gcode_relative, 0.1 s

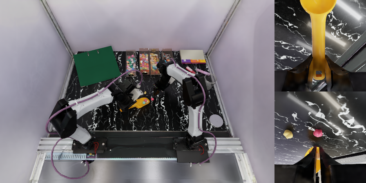R 327 -109 58, -11 18 -98, -73 -68 -4, 5. L 200 87 107, 16 -27 -95, -85 -53 1, 22. Camera -178 6 956, 50 1 -86, 1 -100 -1

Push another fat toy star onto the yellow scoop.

T1 G91 G1 X1.3 Y-3.0 Z-0.8 A-0.1 B0.5 C-1.9 S5.4
T2 G91 G1 X0.7 Y-1.1 Z-0.7 A0.2 B0.1 C0.0 S0.0
